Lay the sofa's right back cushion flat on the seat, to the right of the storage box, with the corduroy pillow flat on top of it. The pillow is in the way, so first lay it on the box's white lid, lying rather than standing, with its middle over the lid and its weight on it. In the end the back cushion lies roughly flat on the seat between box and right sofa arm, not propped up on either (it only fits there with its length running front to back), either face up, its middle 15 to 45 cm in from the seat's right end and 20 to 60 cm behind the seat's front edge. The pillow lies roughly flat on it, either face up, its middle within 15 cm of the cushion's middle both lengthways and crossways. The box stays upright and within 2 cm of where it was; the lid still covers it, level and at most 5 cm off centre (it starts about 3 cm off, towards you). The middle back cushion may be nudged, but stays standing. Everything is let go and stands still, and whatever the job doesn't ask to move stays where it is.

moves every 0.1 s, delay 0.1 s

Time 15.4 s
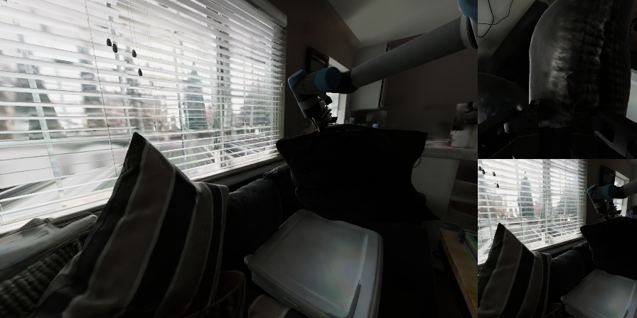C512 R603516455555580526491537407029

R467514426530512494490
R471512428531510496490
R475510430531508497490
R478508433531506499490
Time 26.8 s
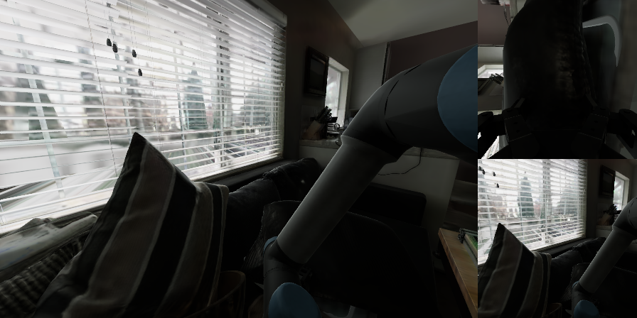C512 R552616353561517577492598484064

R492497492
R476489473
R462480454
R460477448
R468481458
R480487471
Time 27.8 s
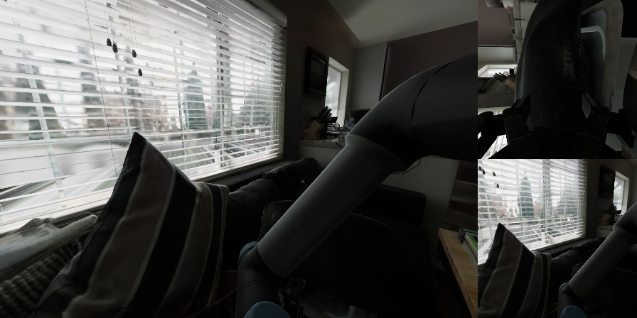C512 R541610339561517577492598484064

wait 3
R499496501
R497485502496501501500
R495468505492502502500
R493447507486502504500
R493428511481502506500
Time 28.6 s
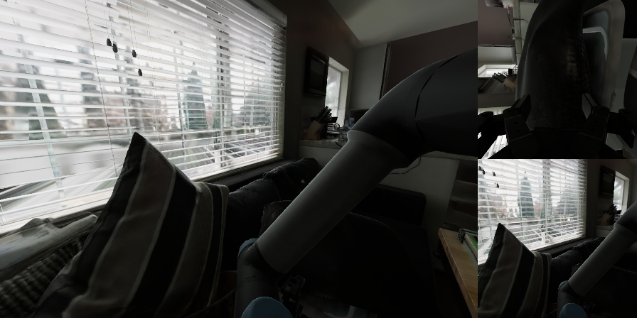C512 R540607339561519577492598482064

R494412513477501507500
R497401514474499509500
R501395514472497510500
R505395514472494511500
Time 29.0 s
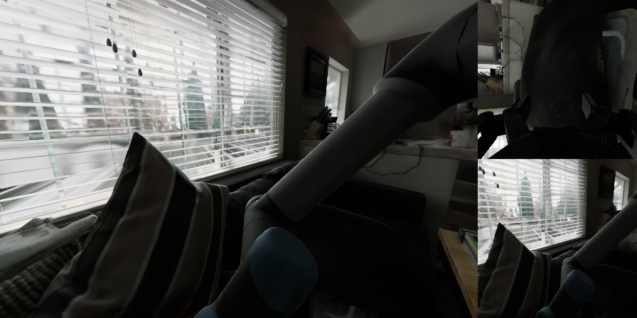C512 R538588341561536571487593465064

R509400513474492511500
R511410511477490511500
R512424509482490510500
R511443507487492508500
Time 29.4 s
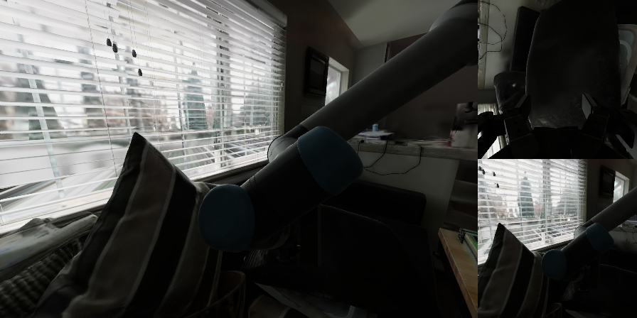C512 R539564344553556564482581444064

R508462505492494506500
R506477503495497503500
R504488503497498502500
R503493502
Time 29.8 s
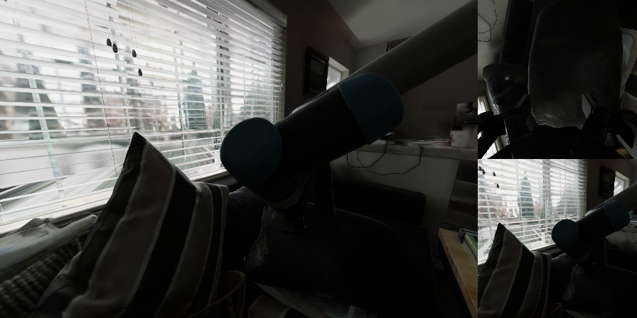C512 R541554345546564562481575437064

R502496502
R502497502
R502498502
R502499501
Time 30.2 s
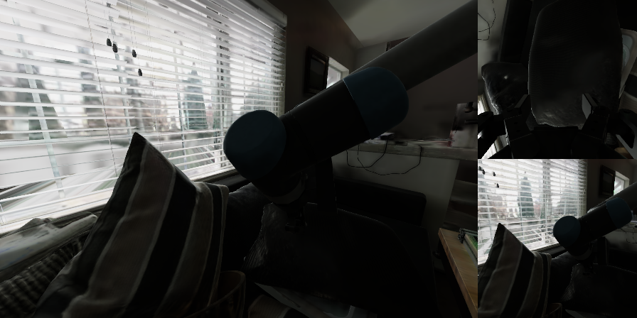C512 R541553345545565561481574436064

hold
hold
hold
hold
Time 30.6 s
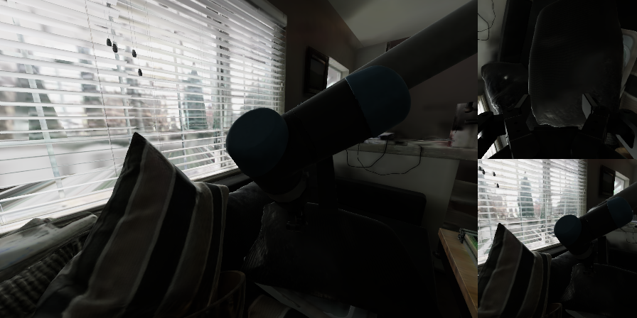C512 R542553346545565561481574436064

R499501501
R497501504
R494503509498500499500
R490505516496500499500
R485507524493499499500
R481509532491499499500
R478511540489498499500
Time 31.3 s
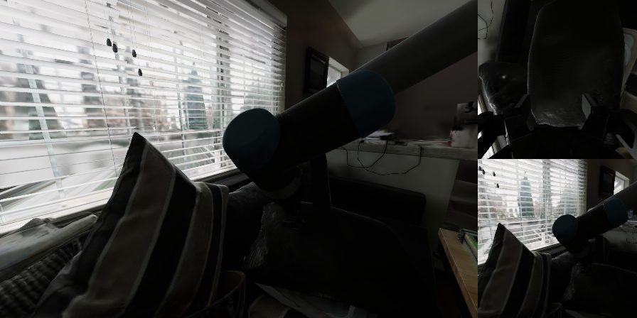C512 R540553349546566559481572433064

R475513548488497499500
R473514557486496499500
R472515565485495499500
R471516574484493500500
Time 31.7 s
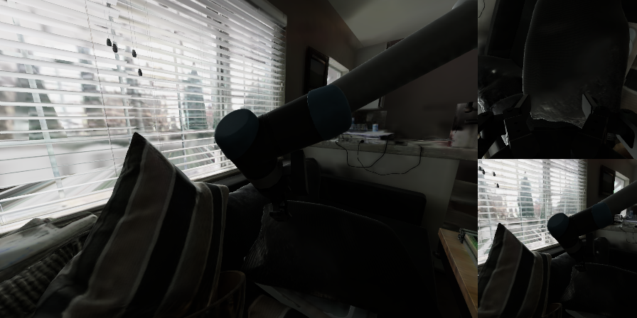C512 R535556360545572553483565426064

R471517583484492501500
R473517592484491502500
R475518601484489502500
R479517609485488503500
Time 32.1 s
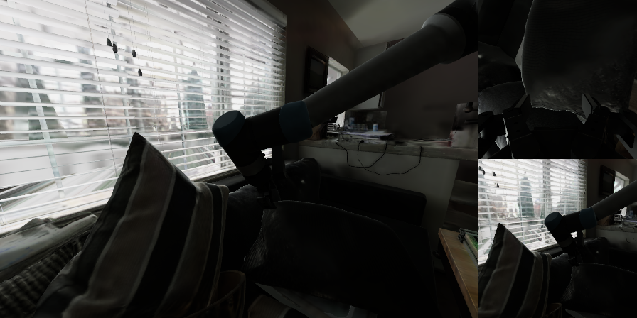C512 R528559379542579546488555417064

R483517616486486504500
R489516624487485504500
R495515630489483505500
R498512601492487504500
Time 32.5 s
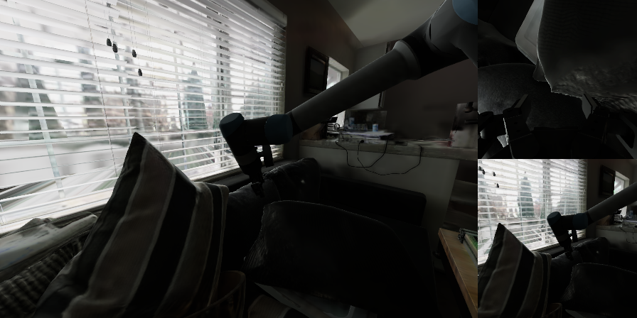C512 R524563406535585540496544410064

R504511605493486504500
R510510610495485504500
R518509623496483504500
R516508600497486503500
